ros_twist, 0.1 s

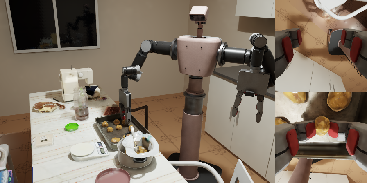R 321 -418 15, 0 1 -100, -54 -84 -1, 20. L 338 417 290, -1 -1 -100, -3 -100 1, 106. Base. Camera 1686 564 885, -79 -51 -34, -54 84 0

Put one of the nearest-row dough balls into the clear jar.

right_twist: {linear: {x: -0.017, y: 0.006, z: 0.030}, angular: {x: 0.00, y: 0.04, z: 0.04}}
right_gripper: {position: 0.019}
left_twist: {linear: {x: 0.000, y: 0.000, z: 0.000}, angular: {x: 0.00, y: 0.00, z: 0.00}}
left_gripper: {position: 0.106}
cmd_vel: {linear: {x: 0.000, y: 0.000}, angular: {z: 0.00}}
